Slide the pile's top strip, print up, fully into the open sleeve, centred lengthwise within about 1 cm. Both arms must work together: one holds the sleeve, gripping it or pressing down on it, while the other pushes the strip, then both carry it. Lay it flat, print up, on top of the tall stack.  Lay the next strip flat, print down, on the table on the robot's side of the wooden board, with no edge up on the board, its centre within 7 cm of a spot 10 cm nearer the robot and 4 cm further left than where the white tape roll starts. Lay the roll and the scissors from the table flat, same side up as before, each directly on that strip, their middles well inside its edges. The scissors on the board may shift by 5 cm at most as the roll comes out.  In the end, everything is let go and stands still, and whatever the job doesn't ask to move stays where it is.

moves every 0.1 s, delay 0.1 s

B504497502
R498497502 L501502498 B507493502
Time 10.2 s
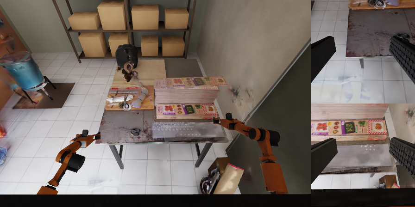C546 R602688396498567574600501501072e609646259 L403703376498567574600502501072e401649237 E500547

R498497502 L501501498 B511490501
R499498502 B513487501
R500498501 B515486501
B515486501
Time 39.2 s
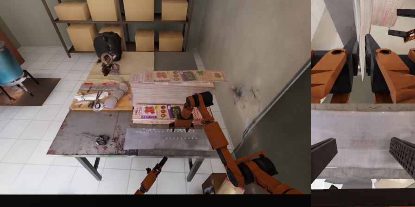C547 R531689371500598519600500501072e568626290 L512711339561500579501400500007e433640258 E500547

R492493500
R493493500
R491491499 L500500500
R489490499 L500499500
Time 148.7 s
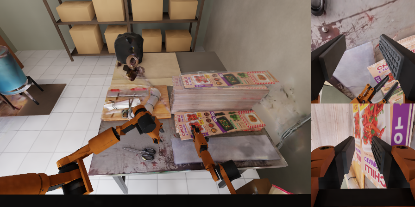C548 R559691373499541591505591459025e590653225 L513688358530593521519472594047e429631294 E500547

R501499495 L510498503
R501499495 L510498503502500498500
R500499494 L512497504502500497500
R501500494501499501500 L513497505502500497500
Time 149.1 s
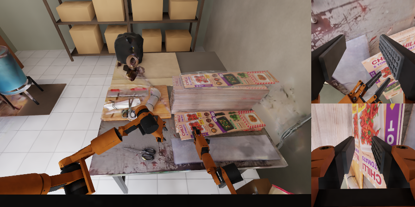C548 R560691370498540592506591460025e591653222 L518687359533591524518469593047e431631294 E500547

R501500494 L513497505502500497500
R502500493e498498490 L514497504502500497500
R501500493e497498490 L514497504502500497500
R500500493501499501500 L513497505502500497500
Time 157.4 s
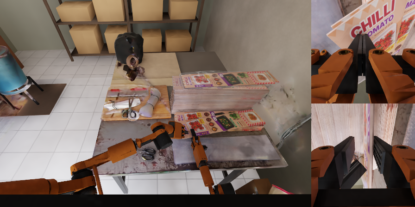C548 R557694370491509599501600491025e575649220 L548693367553575538509450586000e442631289 E500547

R499500505 L500500499500500500505
R500499505 L500499499500500500505
R500499504e506502504 L500499499500500500505
R500500504e506502504 L500500499500500500505
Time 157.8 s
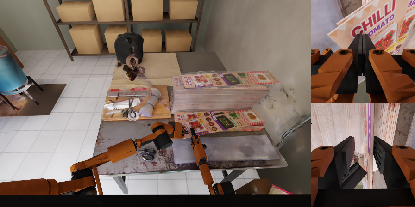C548 R557694372491509599502600491025e575650221 L548693367553575538509450586000e441631289 E500547

R500500505 L500500499500500500505
R499499505 L501500499500500500505
R499499504 L501500499500500500505
R500499502 L500500499500500500505
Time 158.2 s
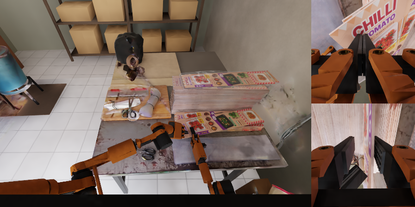C548 R557694373491509599501600491025e576650223 L548693367553575539509450586000e441631289 E500547

L500500499500500500505
L500500500500500500505
L500500500500500500505
L500496503500500500505
L499493506500500500505
L498495509500500500505
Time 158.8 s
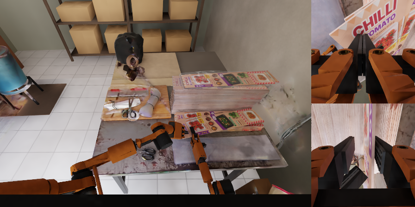C548 R557694374491509599501600491025e576650223 L548692367553576538509451587000e442630290 E500547

L498499511500500500505
L498500512500500500505
L498500509500500500505
L499502505500500500505
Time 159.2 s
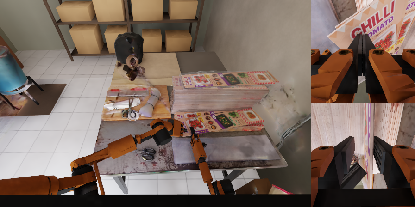C548 R557694374491509599501600491025e576650223 L547693371553576538509451587000e442629292 E500547

L500505502500500500505
L501504498500500500505
L501502495500500500505
L501501496500500500505
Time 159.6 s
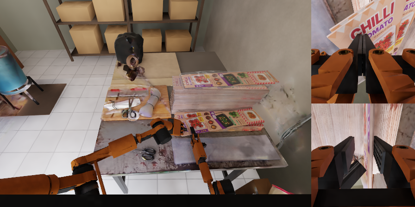C548 R557694374491509599502600491026e576650223 L548693372553576538508450586000e442628292 E500547

L501500496500500500505
L501500495500500500505
L501500495500500500505
L501500495500500500505
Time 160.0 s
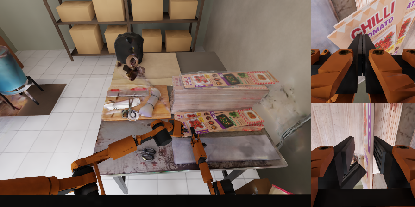C548 R557694374491510599502600491026e576650223 L548693370553575538508450586000e442629291 E500547

L500500495500500500505
L501499496500500500505
L501500496500500500505
L501500495500500500505
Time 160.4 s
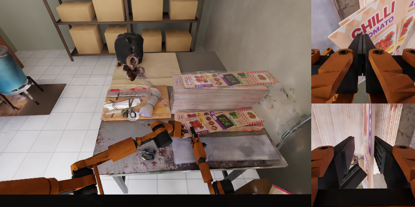C548 R557694374491510599502600491026e576650223 L548693368553575539508450586000e442630290 E500547

L501500495500500500505
L500500495500500500505
L500499495500500500505
L501500495500500500505
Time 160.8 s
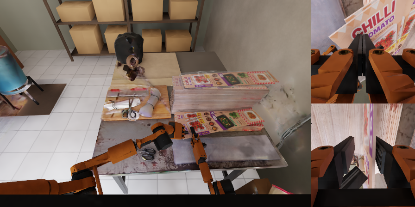C548 R557694374491509599502600491026e576650223 L549693366553575539508450586000e442631288 E500547

L501500496500500500505
L501499498500500500505
L500500500500500500505
L500500500500500500505
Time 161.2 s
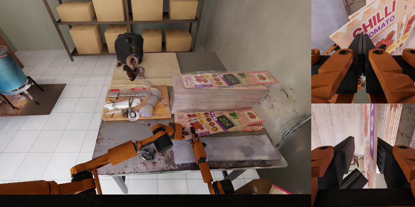C548 R557694374491510599502600491026e576650223 L549693365553575539508450586000e441632288 E500547

L500500500500500500505
L498494500499500501505
L497488499499500501505
L496486499500500501505
L495486499500500501505
R500501500 L496486500499500501505
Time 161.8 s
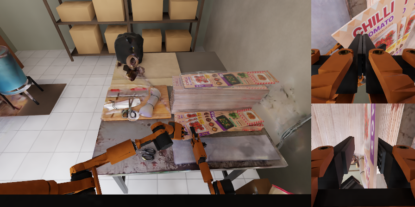C548 R557694374491509599502600491026e576650223 L546689364551577537509452587000e441632289 E500547

L497488500499500501505
R500501498 L493491499499500501505
R500502497 L488494497499501502505
R501502497 L486496497498500503505
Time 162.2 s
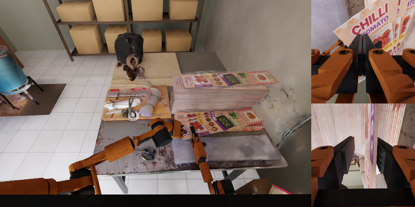C548 R557693374491508599502600492026e576650223 L543686363549579535510454588000e439631290 E500547

R501501497 L487495497498500503505e498501500
R501502497 L487495497498500503505e498501500
R500502498 L490496497498500502505
R500502498 L490498498499500502505
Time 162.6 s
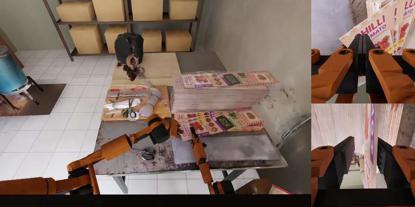C548 R557694373491508599501600492026e576650222 L538684361546582533512458590000e438631290 E500547

R500502498 L487500497499500503505
R500503498 L486501497498500503505
R500503498 L486500497498500503505
R501503498 L486500497498500503505
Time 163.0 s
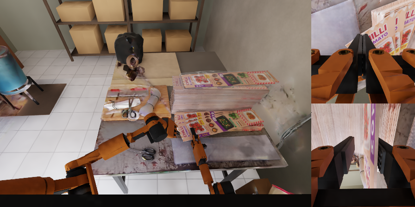C548 R557695372491508599502600492026e577650222 L533685360542585531514460591000e436631291 E500547

R500503498e505501500 L486500497498500503505
R500503498e506501500 L487500497498500503505
R500502498 L491500498498500502505
R501501496 L490500498498501502505
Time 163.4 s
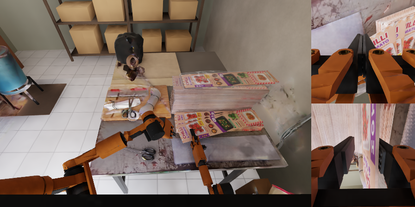C548 R557696371491508599501600492026e577650222 L528685358539588528515464592000e434631292 E500547

R501501493 L488500497498501503505
R501501492 L486500497498500503505
R501501492 L486500497499500503505
R501501491 L486500497498500503505
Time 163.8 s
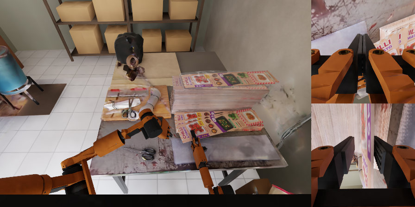C548 R557696368491509599501600491026e578650219 L522685357535590525517467593000e432631293 E500547

R502501491 L487500497498500503505
R502501492 L487500497498500503505
R501501494 L491500498499500502505
R500501494 L491500498499500502505
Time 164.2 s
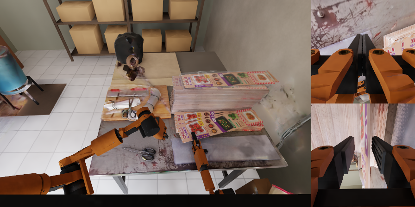C548 R558697365491509599501600491026e578650216 L517686355531592523518471594000e430631294 E500547

R501501492 L488501498498500503505
R501500490 L486501497498500503505
R502500490 L486501497498500503505
R502501490 L486501497498500503505
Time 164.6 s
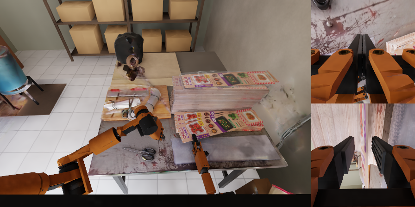C548 R558696361491509599501600491026e578649213 L511687354527594520519475595000e428630295 E500547

R501501490 L487501497498500503505
R501501490 L487501497498500503505
R501500493 L491501498499500502505
R501500494 L491502498499501502505
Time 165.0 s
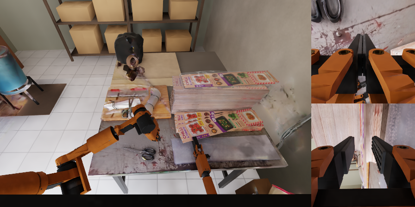C548 R559697358491509599501600491026e579648210 L506687352523596517520478595000e427630295 E500547

R501500492 L488503497498501503505
R501501491e507499492 L487503497498500503505e500502498
R502501491e507499492 L487503497498500503505e500502497
R502500491 L487503497498500503505
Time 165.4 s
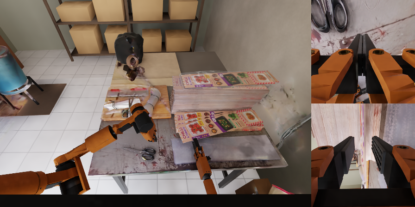C548 R560697354491509599501600491026e580648207 L500689351519597514522482596000e426630296 E500547

R501500491 L487504497498500503505
R502501491 L487504497498500503505
R502501493 L491502498499500501505
R502499496498499499500 L492502498499500501505
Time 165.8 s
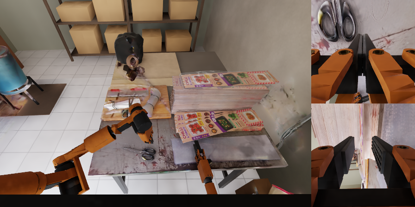C548 R560697351491509599501600491026e582647204 L496690350516598512522485596000e425631295 E500547

R502498498496499499500 L489504497498500503505
R503498498496499499500 L488505497498500503505
R503498498496499499500 L488504497498500503505
R503498498496499499500 L487505497498500503505
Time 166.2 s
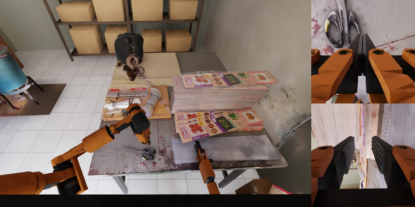C548 R561695351490514598503599486026e585647202 L491692348512599509522489597000e423631295 E500547

R503498498496499499500 L487505497498500502505
R503498498496499499500 L488504497498500502505
R502499499497499499500 L491503498499500502505
R502499499497499499500 L493503499499501502505
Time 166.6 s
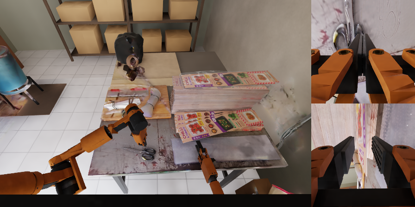C548 R562694350488519597504598481026e590647200 L486694347509599506522492597000e421631295 E500547

R502499500497499499500 L492503498499501502505
R502498500497499499500 L492503498499500502505
R502498500497499499500 L492503499499500502505
R502499500 L493502499499500501505
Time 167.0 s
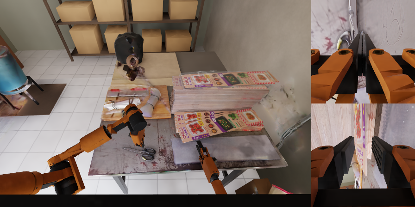C548 R563694349487524596506597476026e594647199 L483695346506600504523494597000e420631295 E500547

R502499500498500499500 L494502499499500501505e502502497
R502499500 L495502499499500501505e503502497
R502499500498499500500 L497501498499500501505
L496501499499500501505
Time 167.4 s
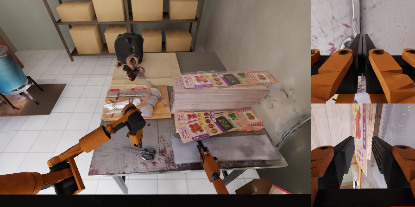C548 R564694349487527595506596474026e596647199 L480696345504600503523496597000e420632295 E500547

R502499500498500499500 L496501499500500501505
L496501500500500501505
R501499500498499500500 L496502500499500501505
L496502499499500501505
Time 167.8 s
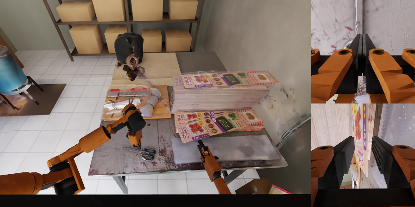C548 R564694349486530594507595471026e599647200 L479697345502600502523498597000e420632295 E500547

R502499500499500499500 L496501499500500501505
R502499500498500499500 L496501500500500501505
L496501500499500501505
R501499501499500500500 L496501499499500500505
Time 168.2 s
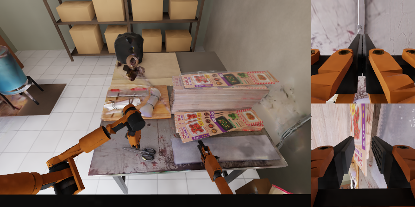C548 R564693349486532594508595469026e602647200 L477697344501600501523499597000e419632295 E500547

R501499500498500500500 L497501499500501500505
L498501500500501501505
L500500501500500500505
L500499501500500500505
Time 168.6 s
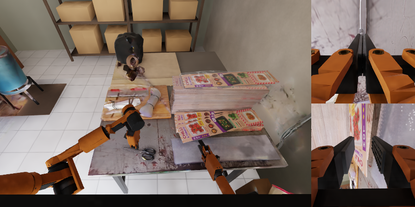C548 R565693349486533593508594468026e604647201 L476698344500600500523500597000e419632295 E500547

L500499500500500500505
R499503504502499500500 L500502501500500500540
R497505508504499501500 L500504500500500500540
R496505509504500501500 L500504500500500500539
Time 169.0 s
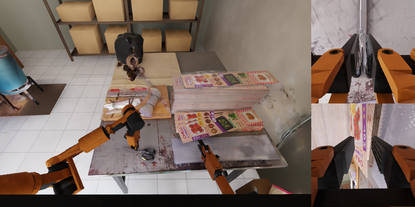C548 R565694351485530594508595471026e603647202 L476698344500600500523500597029e419632295 E500547

R497502506 L500503500500500500520
R498502505502500500500 L500504500500500500509
R498503506 L500505500
R498503507502500501500 L500506500
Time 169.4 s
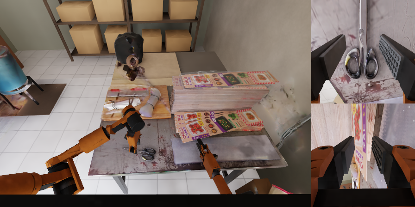C548 R564695353485527595507596473026e600648204 L476700344500600500523500597047e419632294 E500547

R498502507 L501506500
R499501504 L500503500
R499500503501500500500 L500503500
R499501504 L500504501
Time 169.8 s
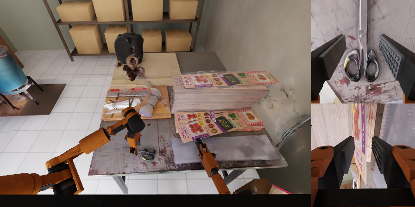C548 R563696355485525596506597476026e599649206 L476702344500600500523500597047e419633294 E500547

R499502505 L500504501
R499501504501499500500 L500504500
R499501504 L500504500
R499501504 L500504500
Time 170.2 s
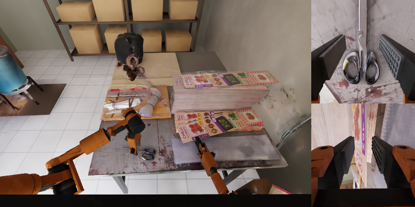C548 R562696357484524596506597477026e598650208 L476704344500600500523500597047e419633294 E500547

R499501504501500500500 L500504500
R499500504 L500504500
R499501504 L500504500
R499501504 L500505500e503503495
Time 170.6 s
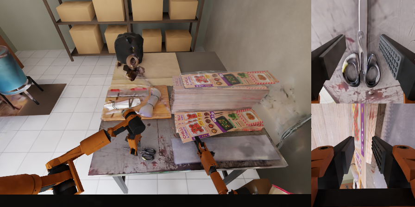C548 R562697359484523596506597477026e598650210 L476706344500600500523500597047e419633293 E500547

R499501504501500500500 L500505500e503503495
R499500504 L500504500
R499500502 L500502500
hold
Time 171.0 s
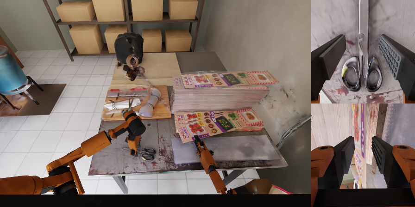C548 R562697360484522596506597478026e597650211 L476708344500600500524500597047e420634292 E500547

hold
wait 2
L500500501500500500460
L500500501500500500460
L500500500500500500462
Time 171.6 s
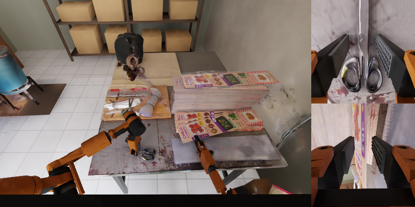C548 R562697360484522596506597478026e597650211 L476708344500600500523500597018e420634292 E500547

L500500500500500500482
L500500500500500500486
L500500500500500500486
L500500500500500500486
hold
L500497500
L500493500
L497490499500499500490
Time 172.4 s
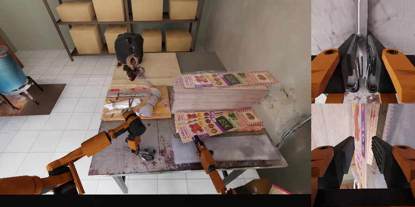C548 R562697360484522596506597478026e597650211 L475708344499600500524500597015e419634292 E500547

L494489498
L493488498500498500490
L496492498
L494495498500498500490
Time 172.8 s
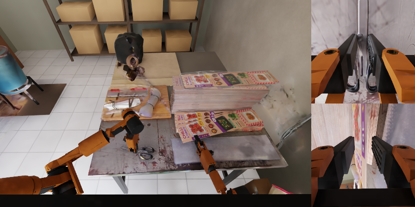C548 R562697360484522596506597478026e597650211 L474703343500600500521500598015e418634292 E500547

L490494497500497500490
L488493496500497500490
L488493495500497500490
L488493495500496500490
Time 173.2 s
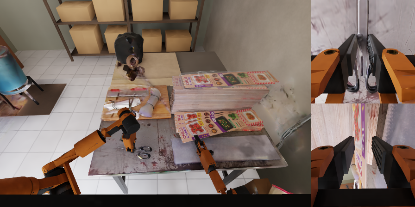C548 R562697360484522596506597478026e597650211 L469700342500600500517500599015e415635291 E500547

L489494496500497500490
L489495497500497500490
L488495496500496500490
L487495495500496500490
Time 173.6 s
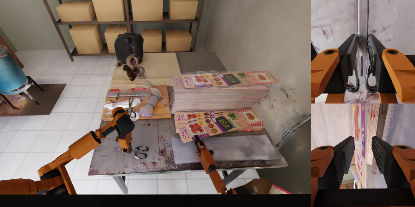C548 R562697360484522596506597478026e597650211 L465698340500600500512500599015e412637289 E500547

L487496495500497500490
L488496496500497500490
L488495496500496500490
L488495496500496500490
